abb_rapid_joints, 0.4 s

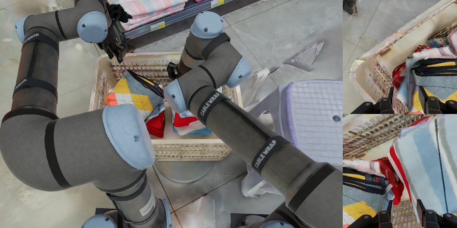R joints -51 -98 -102 -63 98 57, 499 25 401, 1 18 -98, -31 -93 -17, 42. L joints -73 -109 -85 -81 86 48, 613 280 402, -6 -8 -99, -51 -86 10, 42. Camera 56 42 1164, 40 2 -92, 3 -100 -1
T_ROB_R: MoveAbsJ [-51.2,-98.5,-101.6,-63.2,97.6,57.3], vmax, fine, tool0;
T_ROB_R: g_MoveTo 42.0;
T_ROB_L: MoveAbsJ [-72.7,-108.7,-85.0,-80.9,86.3,47.7], vmax, fine, tool0;
T_ROB_L: g_MoveTo 42.5;

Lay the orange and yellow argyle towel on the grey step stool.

T_ROB_R: MoveAbsJ [-39.2,-97.7,-103.9,-59.3,96.4,81.8], vmax, fine, tool0;
T_ROB_L: g_MoveTo 42.4;
